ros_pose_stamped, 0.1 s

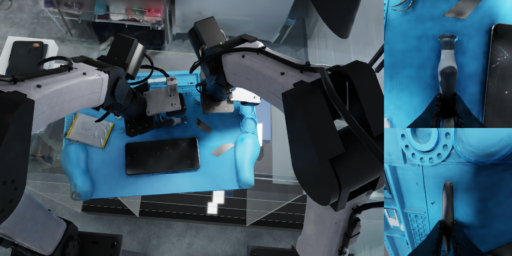R 354 -36 18, 19 4 -98, -97 -12 -19, 13. L 285 83 23, 9 -42 -90, -97 -26 3, 13. Camera 1 0 702, 38 1 -93, 8 -100 2
right_pose: {position: {x: 0.3544, y: -0.0363, z: 0.0175}, orientation: {x: -0.747, y: 0.658, z: -0.058, w: 0.079}}
right_gripper: {position: 0.0125}
left_pose: {position: {x: 0.2853, y: 0.0829, z: 0.0230}, orientation: {x: 0.776, y: -0.592, z: 0.165, w: 0.143}}
left_gripper: {position: 0.0135}

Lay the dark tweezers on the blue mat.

right_pose: {position: {x: 0.3347, y: -0.0411, z: 0.0205}, orientation: {x: -0.755, y: 0.652, z: -0.045, w: 0.046}}
right_gripper: {position: 0.0000}
left_pose: {position: {x: 0.2853, y: 0.0843, z: 0.0253}, orientation: {x: 0.770, y: -0.602, z: 0.164, w: 0.132}}
left_gripper: {position: 0.0000}
